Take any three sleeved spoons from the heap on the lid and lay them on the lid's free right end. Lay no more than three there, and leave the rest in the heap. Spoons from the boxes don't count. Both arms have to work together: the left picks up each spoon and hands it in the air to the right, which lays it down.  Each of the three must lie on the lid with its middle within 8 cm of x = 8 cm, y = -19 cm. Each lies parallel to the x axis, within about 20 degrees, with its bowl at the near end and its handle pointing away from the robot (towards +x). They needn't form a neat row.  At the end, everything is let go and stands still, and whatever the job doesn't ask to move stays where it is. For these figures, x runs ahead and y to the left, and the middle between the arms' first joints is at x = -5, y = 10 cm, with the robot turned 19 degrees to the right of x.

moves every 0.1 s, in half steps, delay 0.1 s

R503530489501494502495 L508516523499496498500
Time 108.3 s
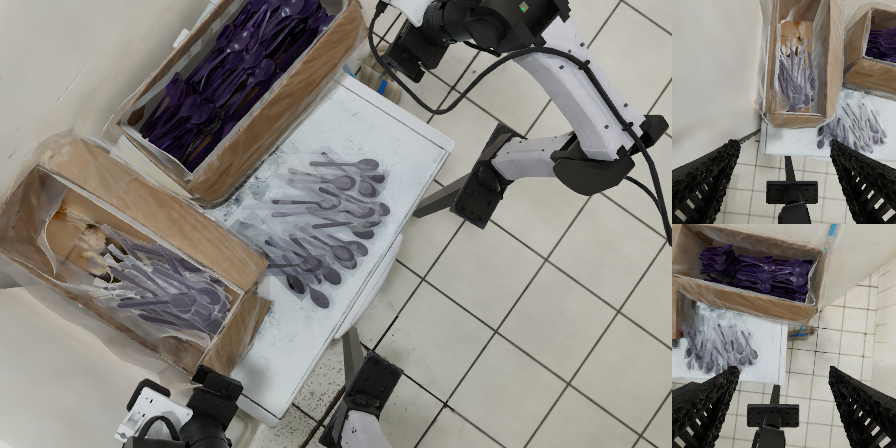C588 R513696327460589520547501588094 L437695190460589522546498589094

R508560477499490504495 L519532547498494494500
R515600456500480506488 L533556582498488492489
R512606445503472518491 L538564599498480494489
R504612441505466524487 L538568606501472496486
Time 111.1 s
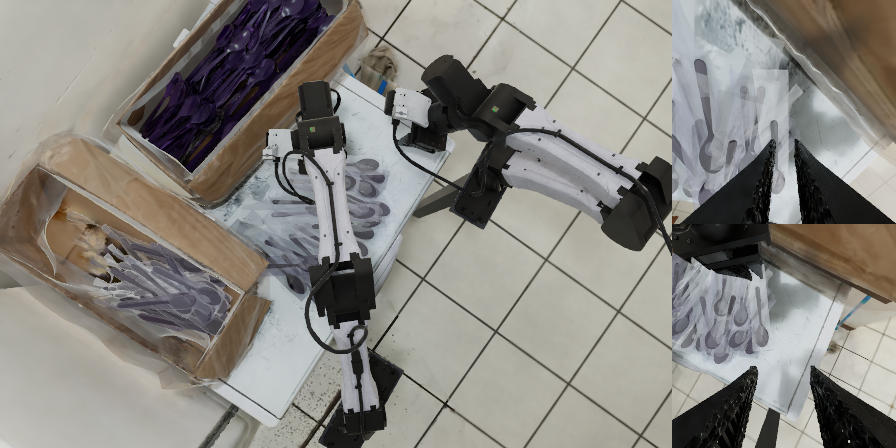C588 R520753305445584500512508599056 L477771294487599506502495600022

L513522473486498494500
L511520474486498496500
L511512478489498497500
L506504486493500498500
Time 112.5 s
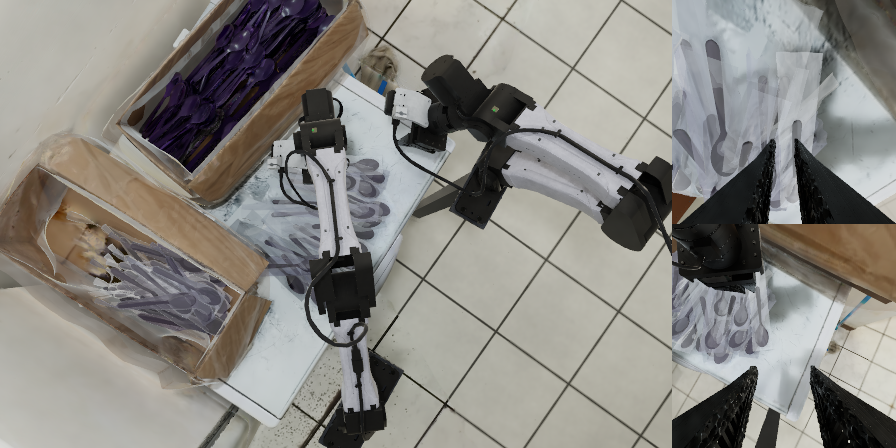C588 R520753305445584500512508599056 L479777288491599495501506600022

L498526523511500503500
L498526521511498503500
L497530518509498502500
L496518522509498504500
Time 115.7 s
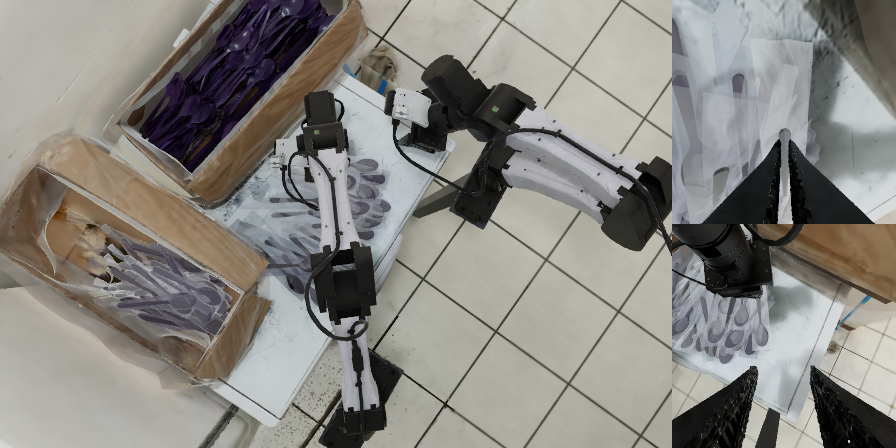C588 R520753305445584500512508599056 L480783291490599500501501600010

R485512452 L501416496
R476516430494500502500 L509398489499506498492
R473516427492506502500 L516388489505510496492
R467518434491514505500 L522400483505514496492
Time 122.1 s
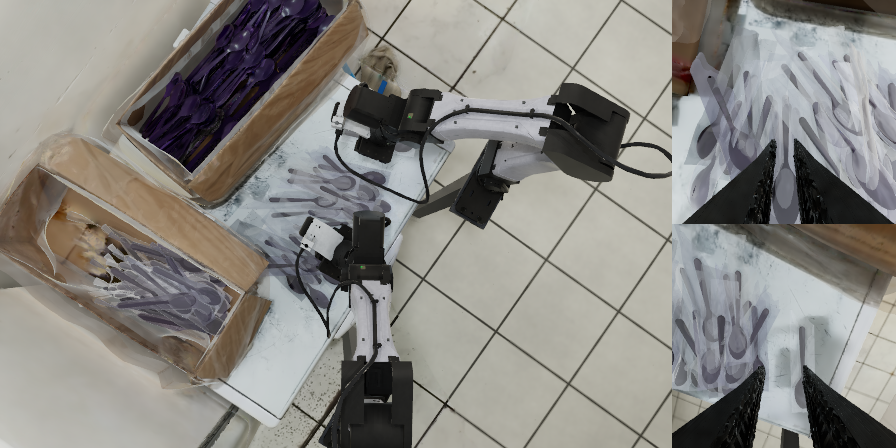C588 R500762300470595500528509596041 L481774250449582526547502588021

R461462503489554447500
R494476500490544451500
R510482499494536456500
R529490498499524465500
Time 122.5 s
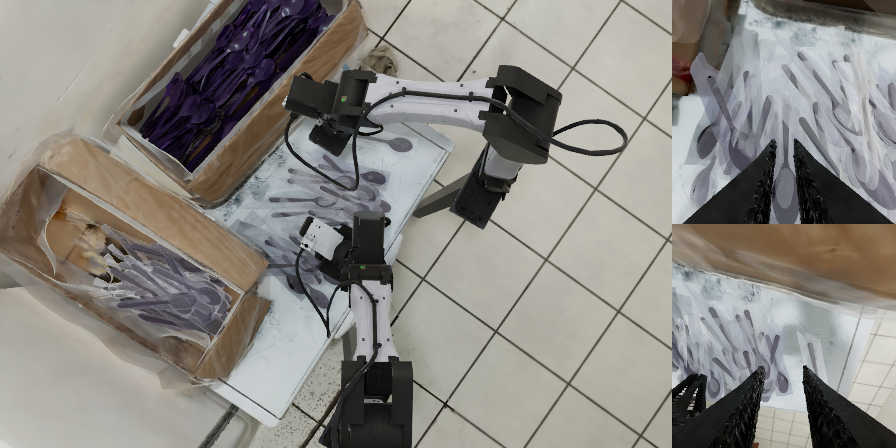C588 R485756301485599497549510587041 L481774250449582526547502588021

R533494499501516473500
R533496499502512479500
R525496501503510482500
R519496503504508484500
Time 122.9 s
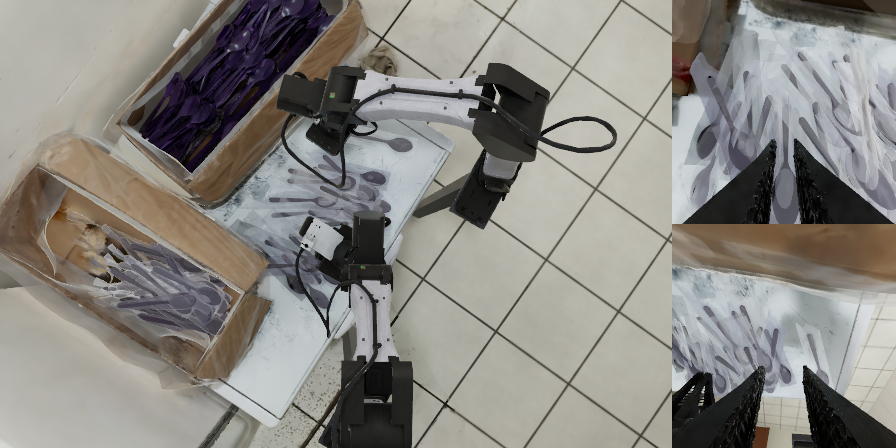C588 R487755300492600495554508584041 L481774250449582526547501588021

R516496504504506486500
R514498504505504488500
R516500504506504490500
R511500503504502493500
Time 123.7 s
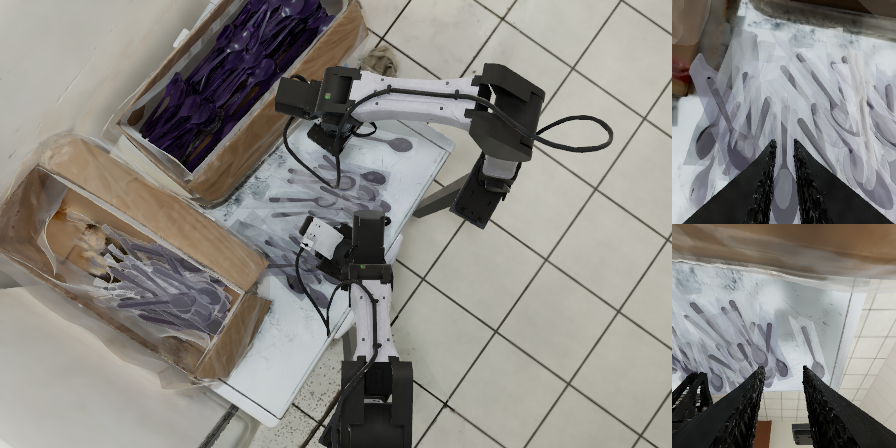C588 R489754301499600498557503582041 L481773250449582526547501588021

hold
L503514497
L507526494
L507534494
L503534497
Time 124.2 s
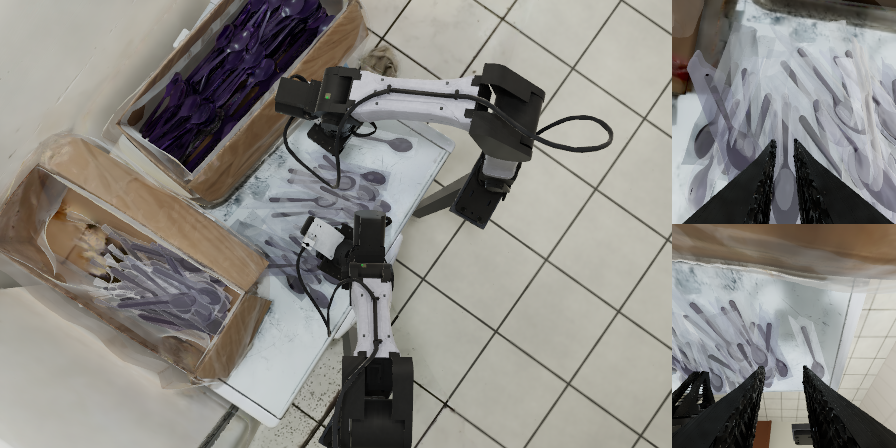C588 R489754301499600498557502582041 L482775250449582525548503588021

L501532496
L499530496506498498500
L499520496506498498500
L499512498506498498500
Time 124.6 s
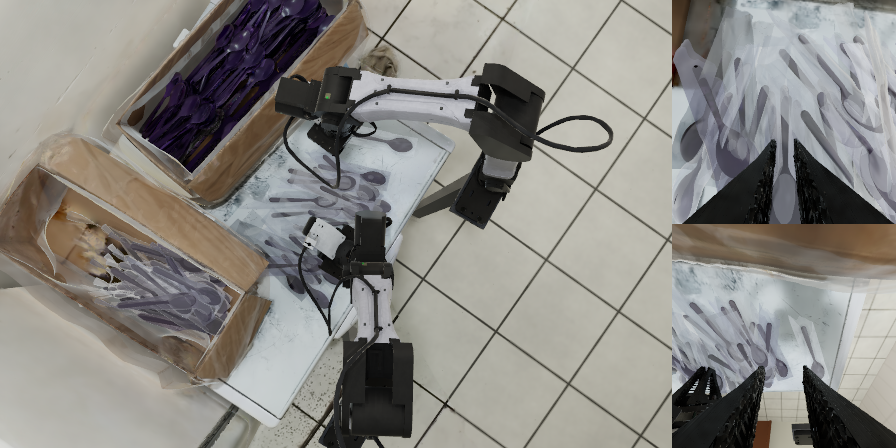C588 R489754301499600498557502582041 L482780249449583524548504588021

L499508498506498498500
L499508496
L498508494
L500508492
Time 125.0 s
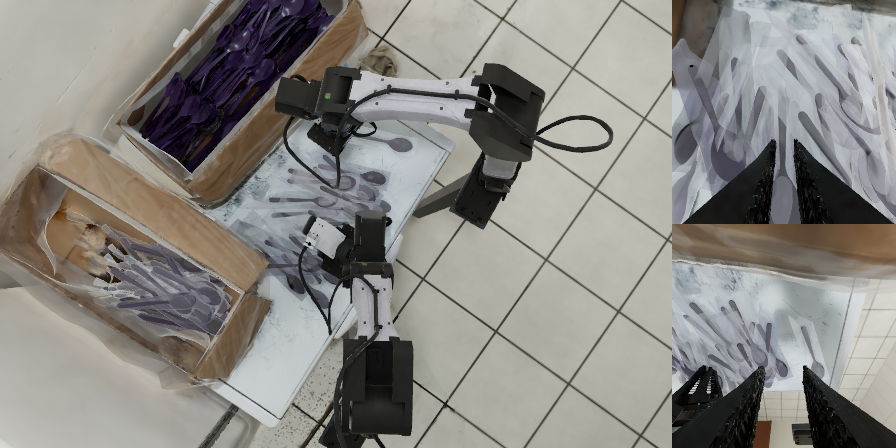C588 R489754301499600498557502582041 L482780250449582526548502588021

L498508492
L499504498
hold
hold
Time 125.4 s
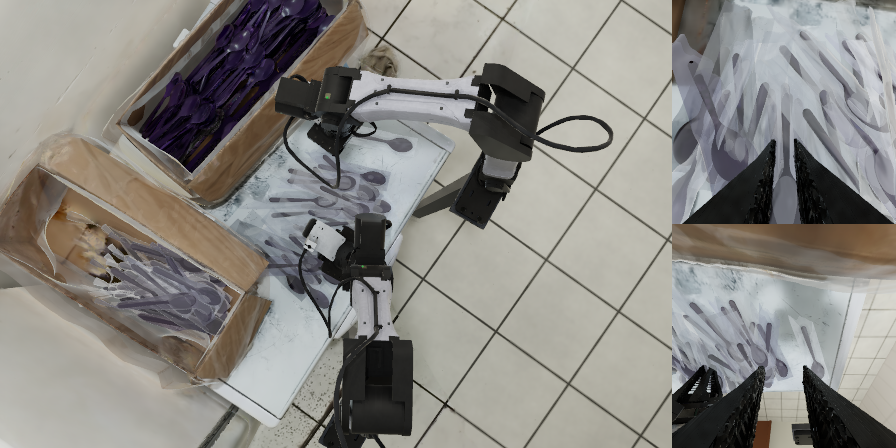C588 R489754301499600498557502582041 L482781249449582526548502588021

hold
hold
hold
L501502498500500500480
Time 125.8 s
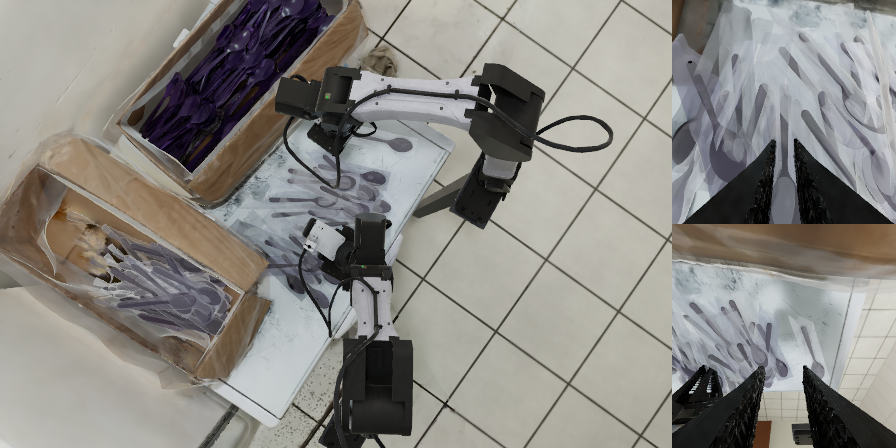C588 R489754301499600498557503582041 L482781249449582527547501588021

L501502498500500500480
L499502498500500500494
L499502496498500501495
L499502498498500501495
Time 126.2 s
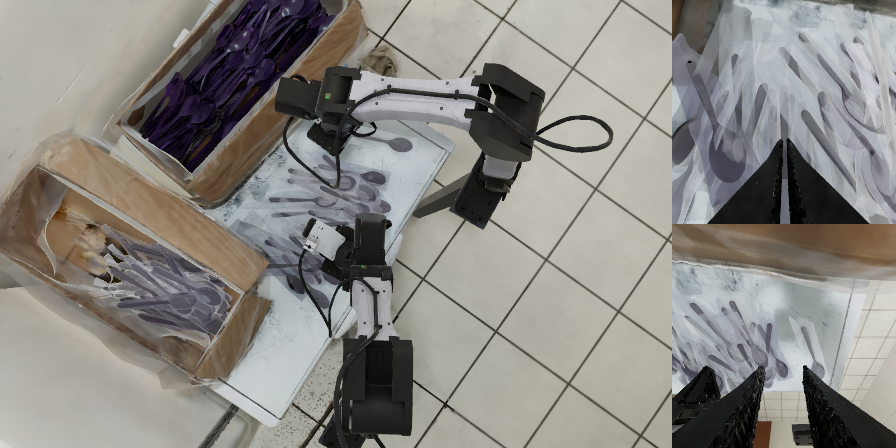C588 R489754301498600498557503582041 L482781250449582527547500588006

L501482498
L499464498
L504430507498502501495
L508396521501502502495
L527398575508508506495
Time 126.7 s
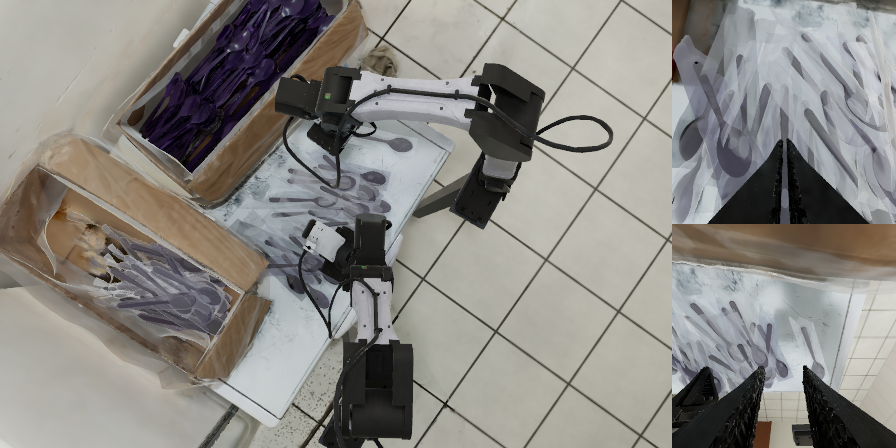C588 R489754301498600498557503582041 L482778249449582525547502588006

L547422616510514512495
L558456631506516515495
L553482629502516520495
L539486610500512521495
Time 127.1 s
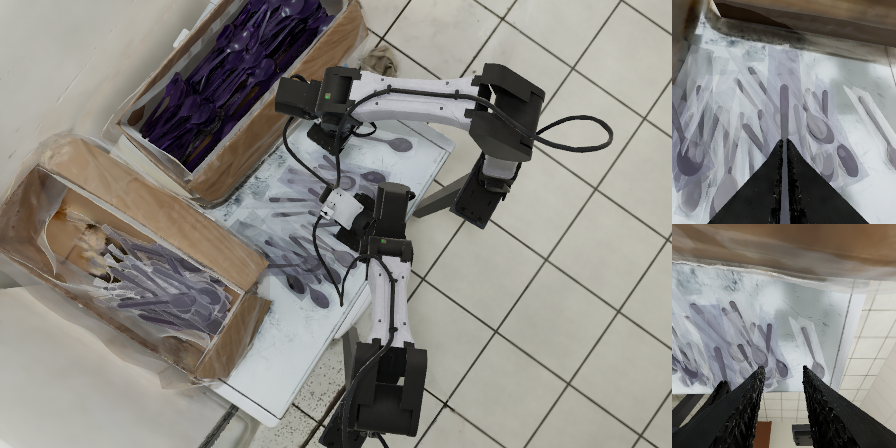C588 R489754301498600498557503582041 L491768269451579537555495584006

L531478602502510520495
R489516482497506503500 L520472578502508520495
R476530467493512506500 L514474558499508519495
R478546467493514506500 L503480526494506516495
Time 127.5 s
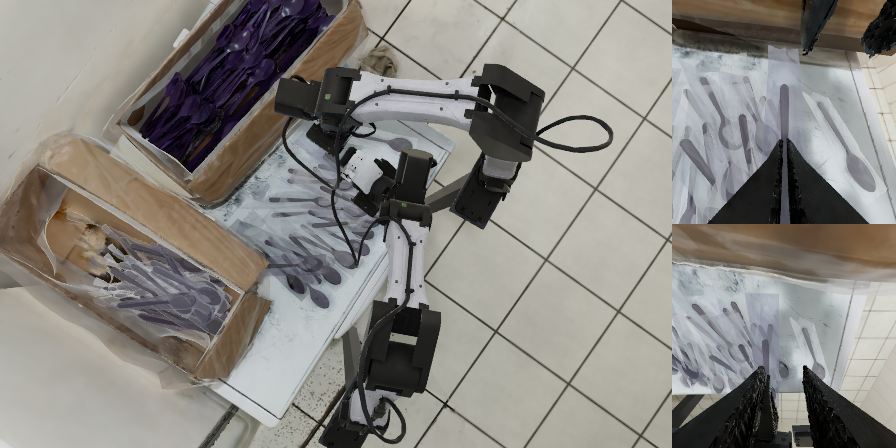C588 R488755300497600498557503582041 L498768286449575542559494581006

R489560476492514502500 L494482510494504514495
R497560488494512500500 L492482500493502512495
R495554495496510501500 L492482502495502512495
R495546495497508503500 L492482502495502512495
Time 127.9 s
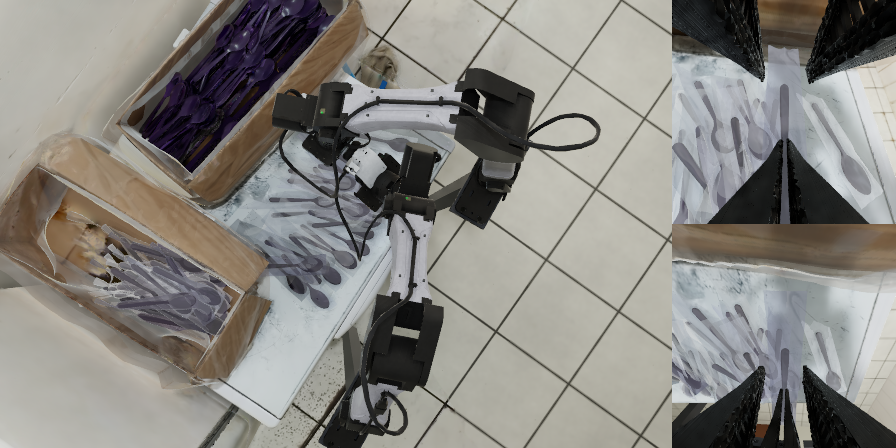C588 R486762297496600496559505580041 L499768287448575542559496580006

R496544495496506501500 L493482504497502511495
R500532494496506501500 L495484504496502509495
R500522494498506499500 L496492501498502507495
R505514495498506499500
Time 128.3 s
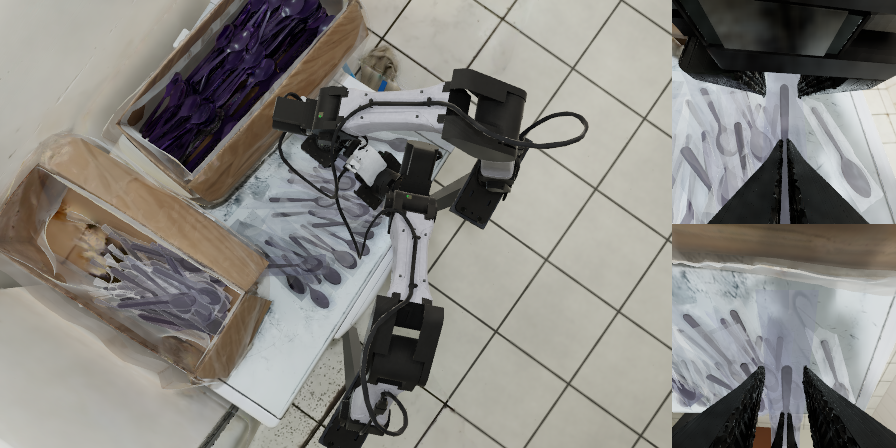C588 R485767297494600496560506580041 L498766288446573542560499580006

R505510495498506499500
R507510496497506497500
R509510495497504497500
R509510495
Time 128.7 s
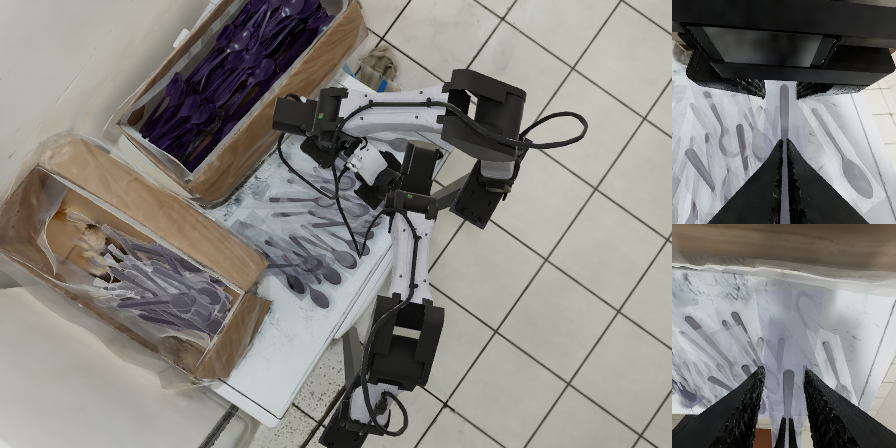C588 R485767297494600496561507579041 L498766288445572541560500580006

R507508496
R504504499
hold
hold
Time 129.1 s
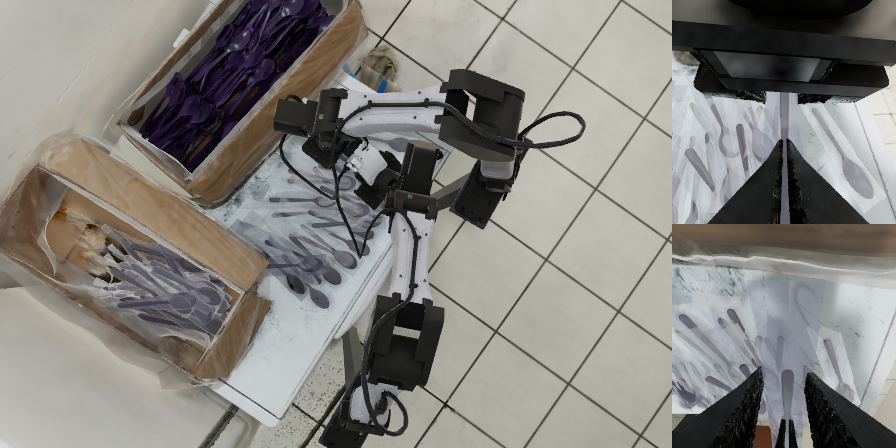C588 R486768296495600495562507578041 L498766288445572541560501580006

hold
R500500500500500500460
R500500500500500500460
R500500500500500500481
R500498500500500500491 L504502501
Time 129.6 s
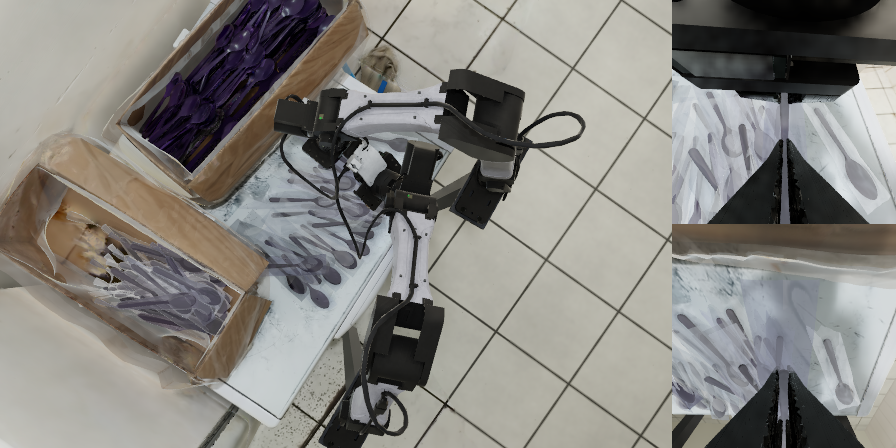C588 R486769296495600496562506578010 L497766288444572541560502580006

R500498500500500500491 L504502501
R499498498500500500491 L504502501
R498498499 L504502501501500498523
R500498500 L504502501501500498523
R498498501 L504502501501500498517
hold
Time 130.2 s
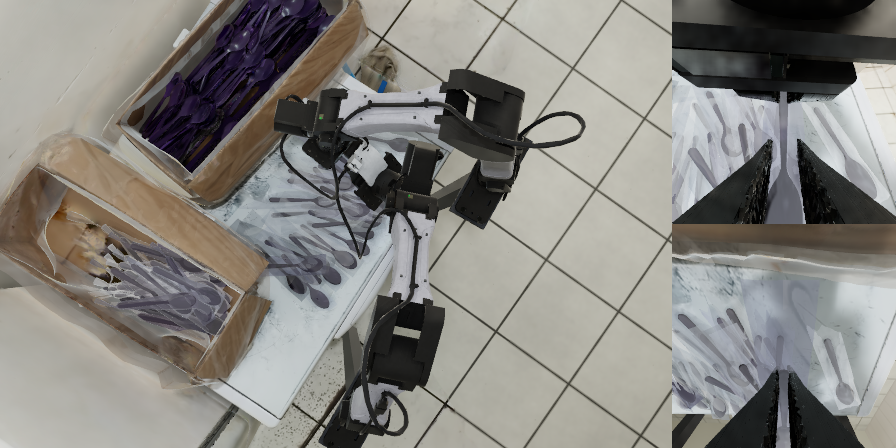C588 R486769296495600495562507578010 L498766288444572541561502580027

hold
hold
R503516512501496502491 L501488481
R509534524502490501491 L502474462
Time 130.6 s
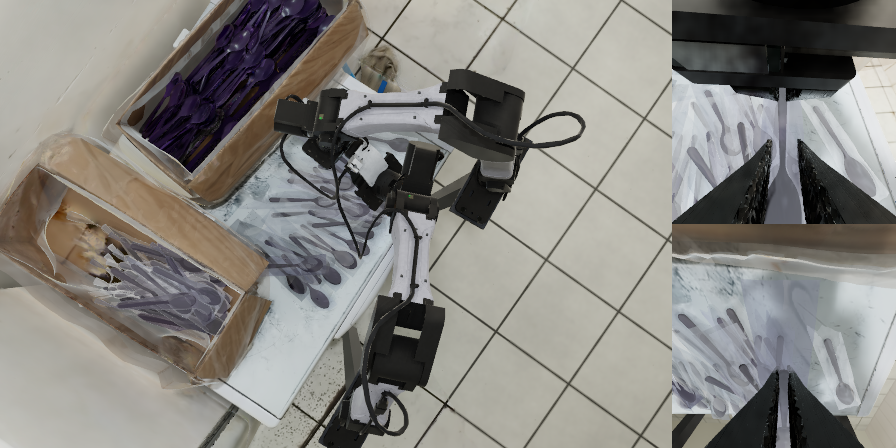C588 R486769296495600495562507578010 L498766287445573540561502579028

R534540547504474501491 L490468426502494499500
R558536567509458502491 L477452403506488500500
R575526595518446503491 L435460416505468505500
R578514609525440508491 L396480440501448510500
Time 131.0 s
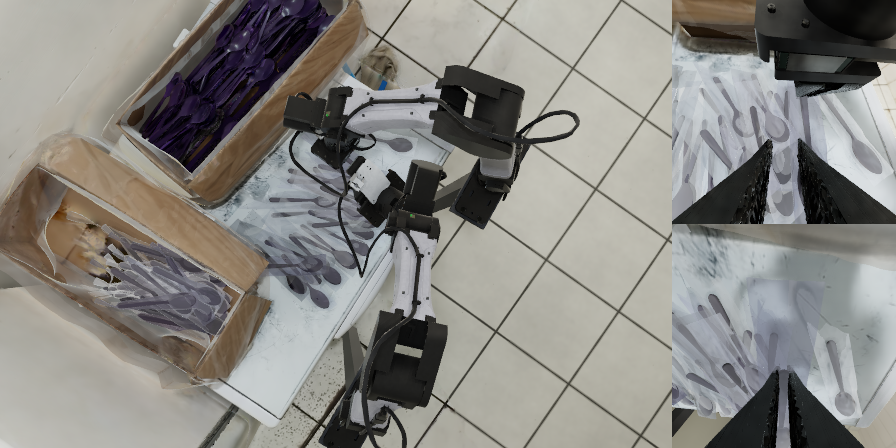C588 R492775298497599490555510583010 L499767277447574540560500580028

R560496595523436514491 L376490481503436512495
R548490588522434519491 L368496489504430513495
R533504572521444515491 L376502487500432515495
R520518555518456512491 L382502479498434515500
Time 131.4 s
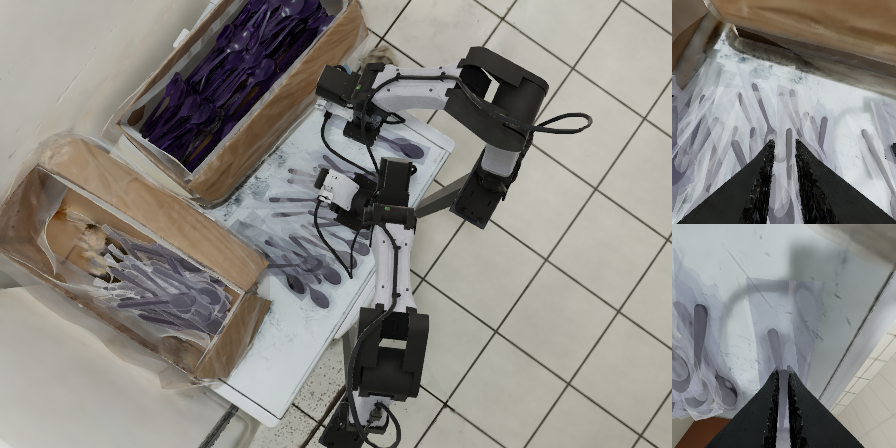C588 R505779310497600494535507594010 L483768275436573525534498594023

R504522536515470510491 L398508477497442513500
R495522528513480509491 L412516475496450514500
R498518523512488505491 L441520475493466512500
R502512520509492502491 L462522477493480510500
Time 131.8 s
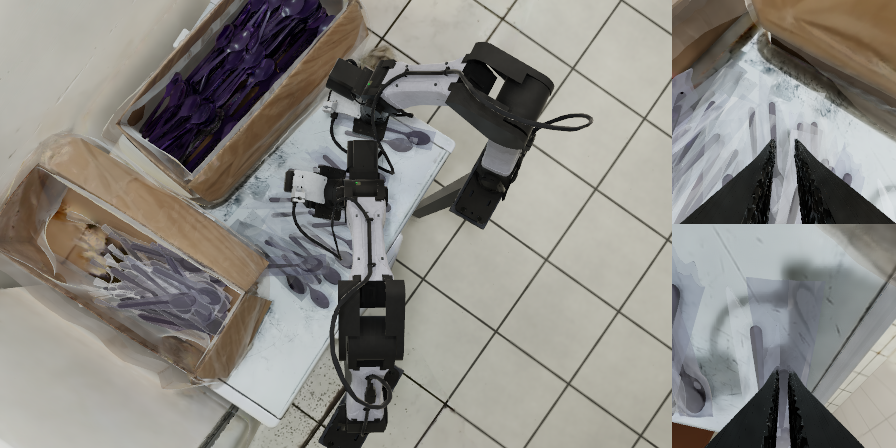C588 R506782314493600497522505598010 L469773274431572507507497600022

R505506517508494500516 L478506479493490510500
R507504517508496500516 L480490487494494510500
R507504517508496498513 L480484489494494510500
R509504516508496498500 L480484489494496510500
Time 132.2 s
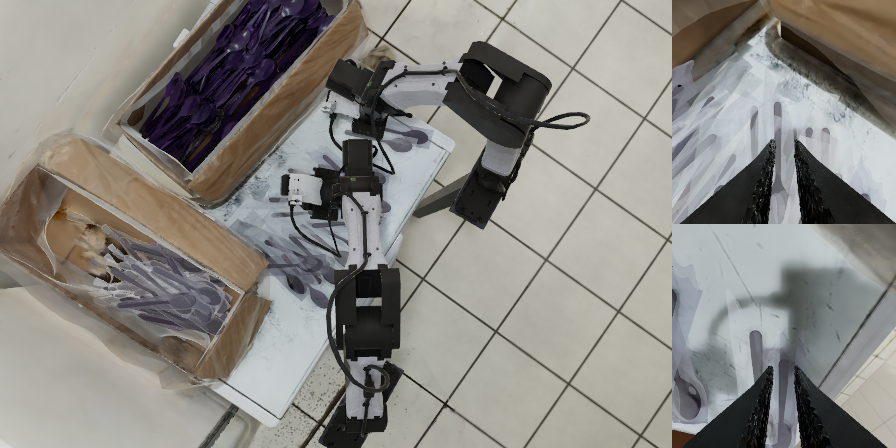C588 R505783314492600498520504598024 L468777273430572503502498600022

R508504514506496498500 L480484489494496510500
R507502510 L480484489494496510500
R504474505 L482486488494496508500
R505446503 L487490491495498505500
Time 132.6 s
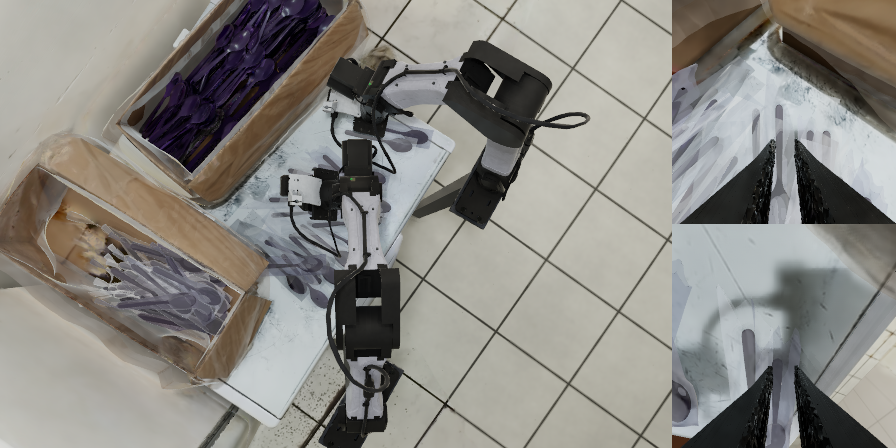C588 R506783316492600500518502598024 L467776273429570502502499600022

R491410496498512499500 L493494496
R468374490496522501500 L498498499
R442364485494540502508
R437376470489556497508
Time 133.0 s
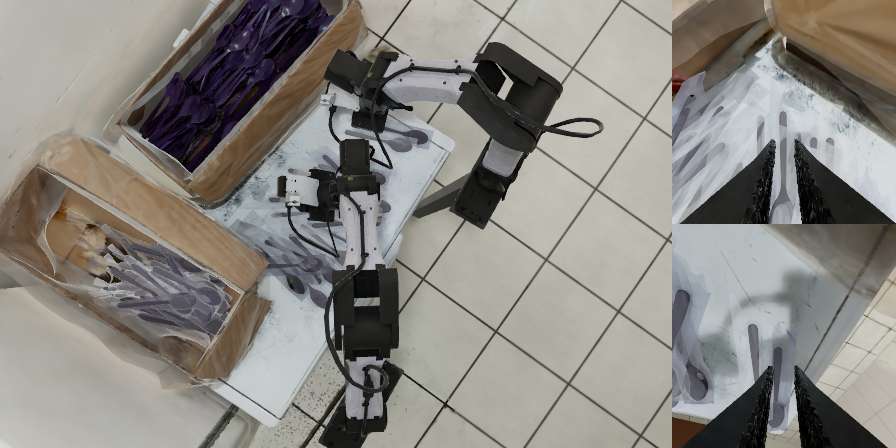C588 R504774317493600500523501597026 L465775272427568500500500600022

R453402457483558492508
R467420455481558491500
R484446459480550489500
R489460461480540489500
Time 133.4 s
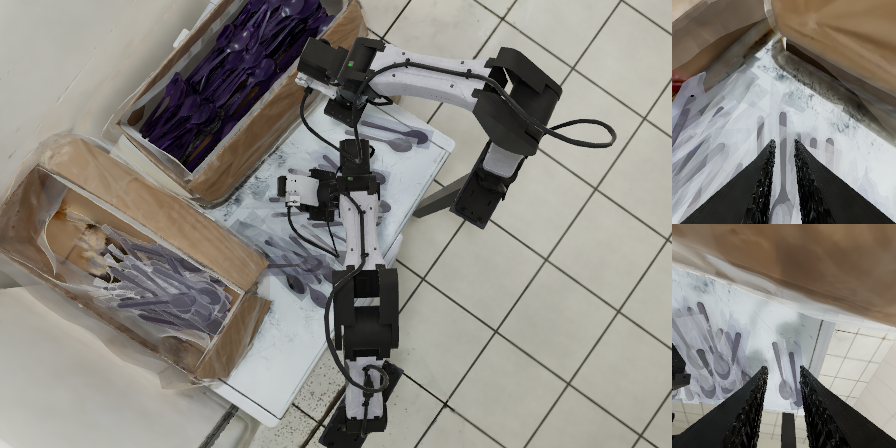C588 R493759316491600500544504590036 L465775272427568500500500600022

R496472464483528492500
R495478468486518496500
R498482471489512497500
R495484474489508499500
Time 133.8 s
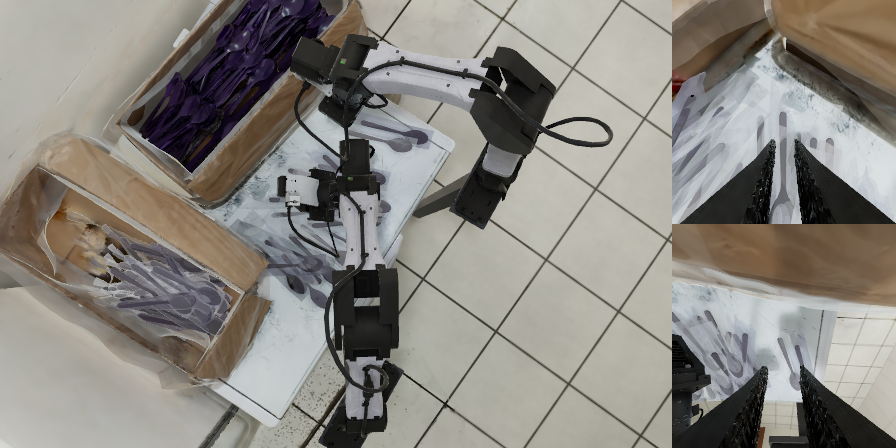C588 R493757314495600498555504584036 L465775272427568500500500600022

R491482476490506501500
R489482476490504501500
R490486480492504500500
R496492487494502500500
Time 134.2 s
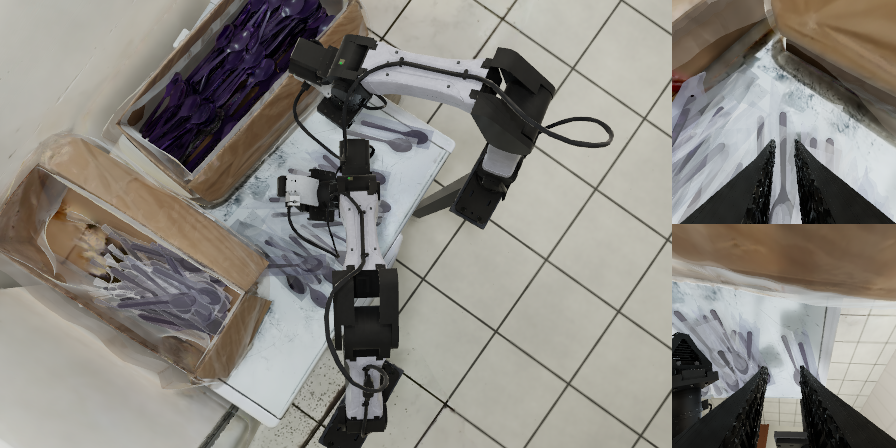C588 R492755312495600496556506582036 L465775272427568500500500600022

R502500493
hold
hold
hold
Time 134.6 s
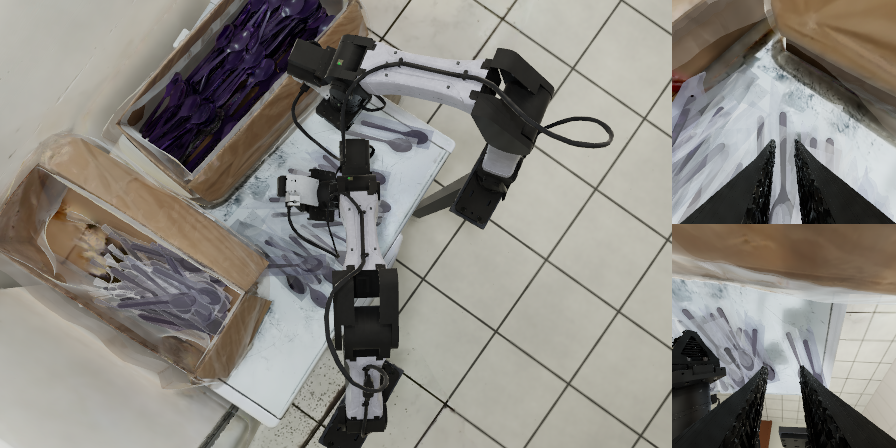C588 R492755311495600493557508582036 L465775272427568500501500600022

hold
L499512498
L498522494
L498530494
L498536494
L500538492
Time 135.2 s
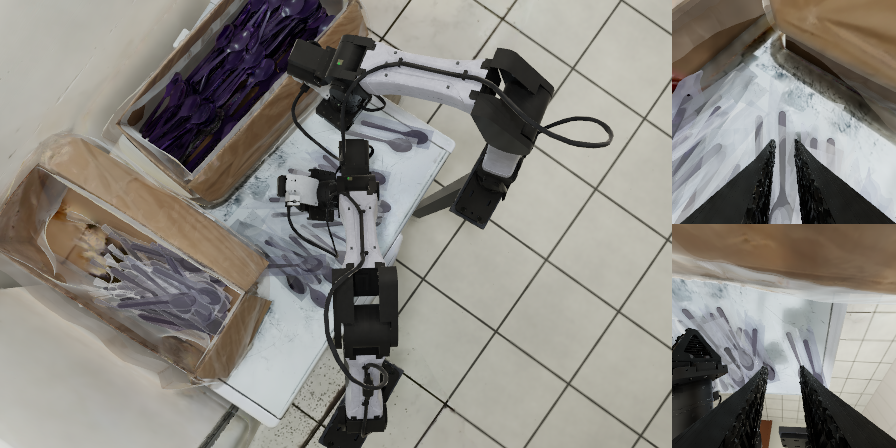C588 R492755311495600493557508582036 L465777272427568500501500600022

L500536492
L500526494
L500516494
L500512494
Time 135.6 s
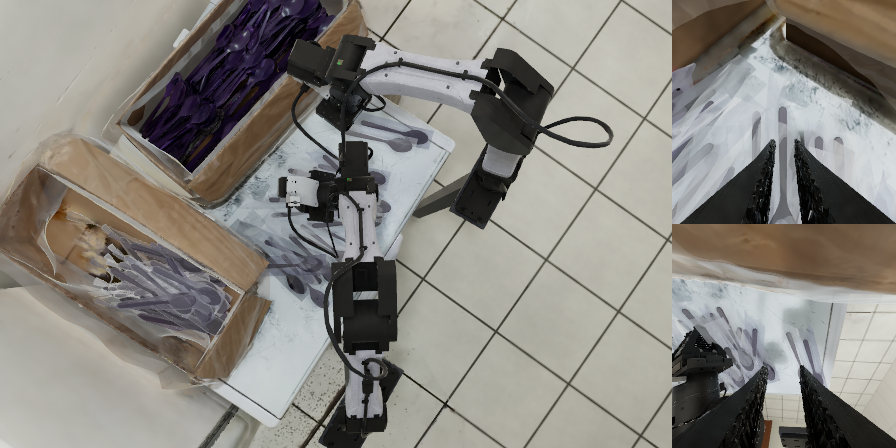C588 R492755311495600493557508582036 L465780272427568500501501600022

L500510492
L500510492
L502510491
L500508494
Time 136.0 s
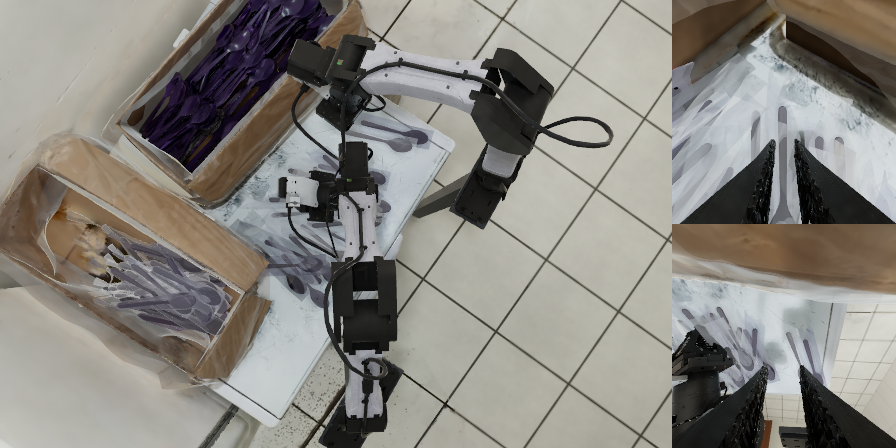C588 R492755311495600493557508582036 L465781272427568500501501600022

L501504498
hold
hold
hold
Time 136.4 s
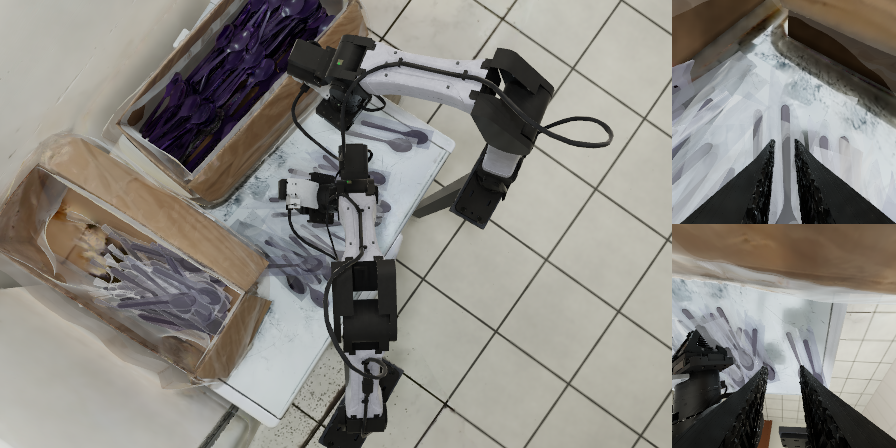C588 R492755311495600493557508582036 L465782271427568500501500600022

hold
L500500500500500500479
L500500500500498500479
L500500500500500500493
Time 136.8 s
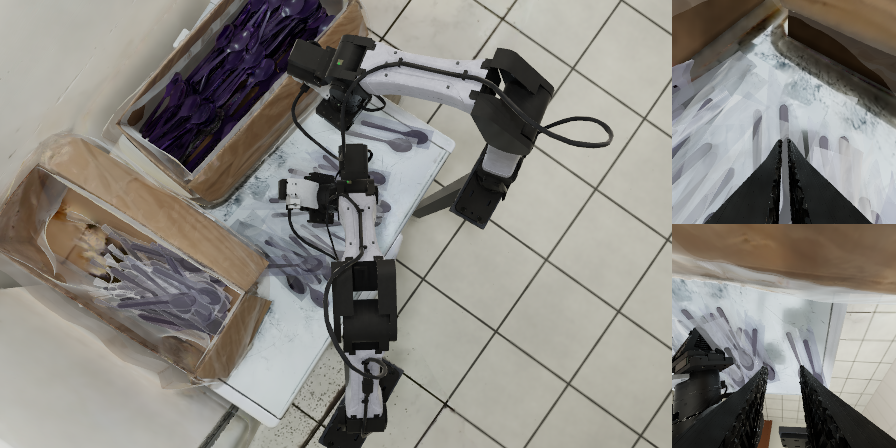C588 R492755311495600493557508582036 L465782271427568500501500600008

L500500500500500500493
L500500500500500500493
L498486494
L494472487
L495440489
L498410492
L527398522502518501493
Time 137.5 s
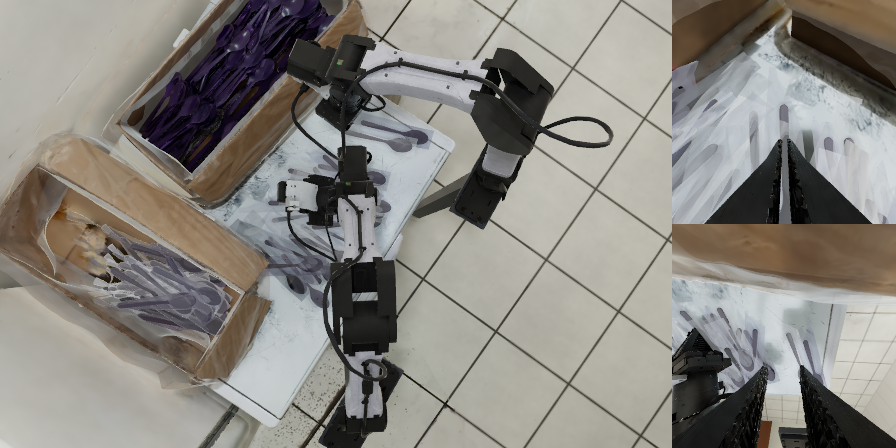C588 R492755311495600494557508582036 L465781269427568499500501600008

L554396545504536505493
L581416567505554509493
L603440577505564511493
L602456583506568513493
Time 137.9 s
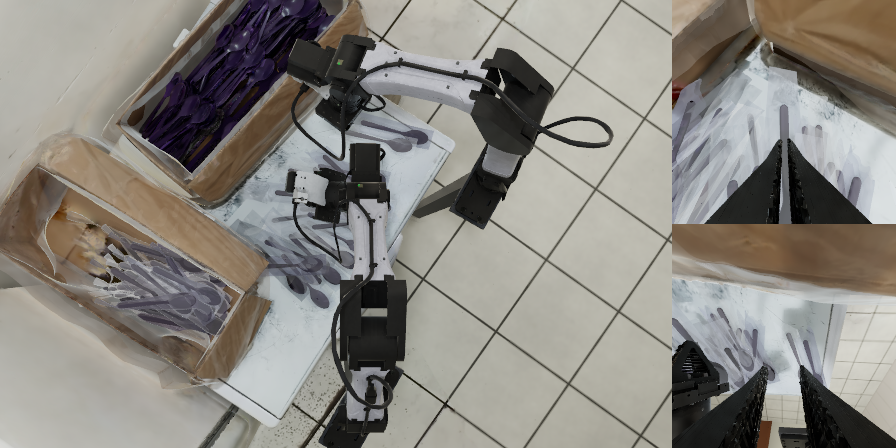C588 R492755311495600494557508582036 L472771274427568510516502599008

L594456590510566512493
L579448590515558510493
L574440587519552509493
L563440576518542505493
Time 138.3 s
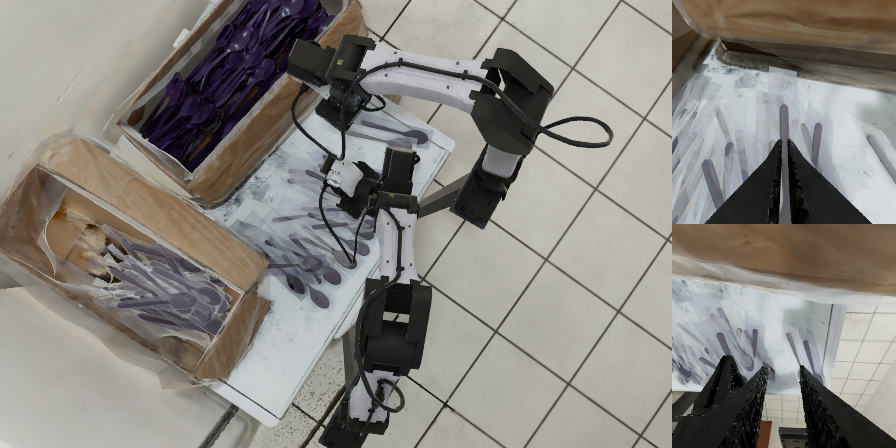C588 R492755311495600494557508582036 L485773282430565530545507589008

L553442564518534503493
R489506476496504501500 L536444548517524501493
R478512452494508500500 L525448537516516500493
R468520430490510501500 L518450528516510498493
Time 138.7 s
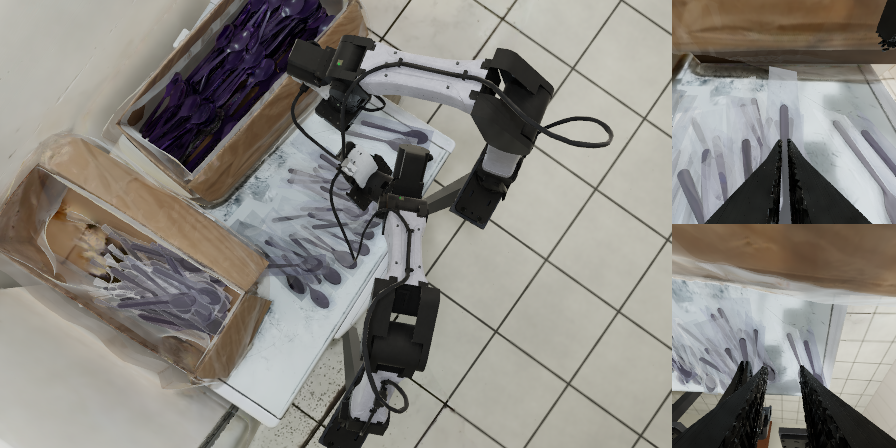C588 R491755310495600494557508582036 L491772288434563541557508581008

R462528415487514499500 L518450526516508498493
R470536436488516501500 L517450524516506498493
R478544458490516503500 L517450524516504498493
R488544479494514502500 L516456520515504496493
